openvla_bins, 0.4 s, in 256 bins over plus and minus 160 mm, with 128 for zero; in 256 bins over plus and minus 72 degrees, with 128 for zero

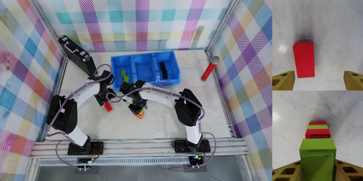R 13 113 938, 2 50 87, 57 -72 40, 31. L -175 63 987, 7 43 90, 82 -53 19, 62. Camera 957, -2 -49 -87

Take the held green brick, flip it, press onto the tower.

128 132 135 127 130 127 0 129 128 128 128 128 128 166
